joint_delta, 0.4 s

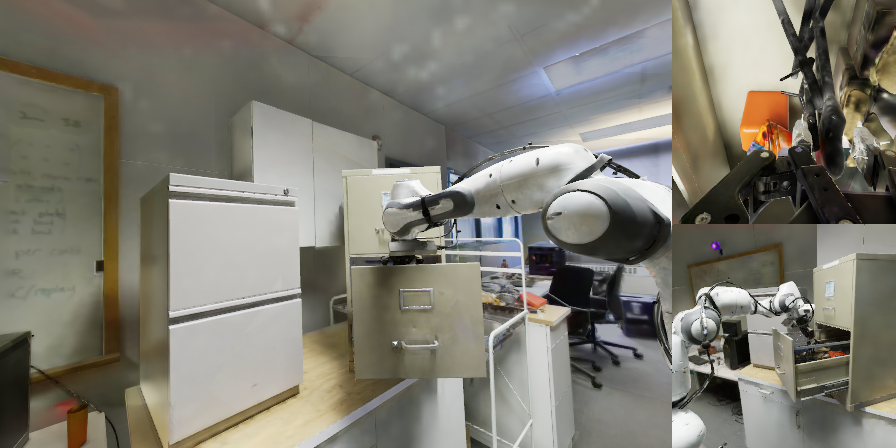R joints -2 5 -11 -90 -10 117 28, 653 -194 523, 32 -24 -92, 62 78 0, 32. Camera 38 527 682, 80 -60 5, -59 -80 -4

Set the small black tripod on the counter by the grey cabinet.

R514461514590467408508468
